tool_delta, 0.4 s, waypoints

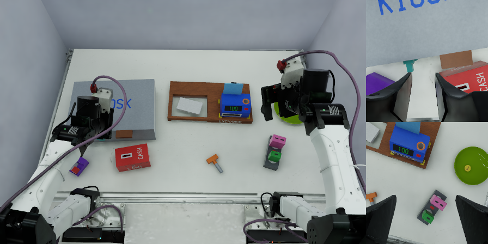R 297 706 459, -17 67 72, 96 -5 28, 88. L -273 814 434, 1 74 67, 99 10 -12, 33. Camera 976, 0 87 49, 100 0 0

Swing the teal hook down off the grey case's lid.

L443476519518504491499
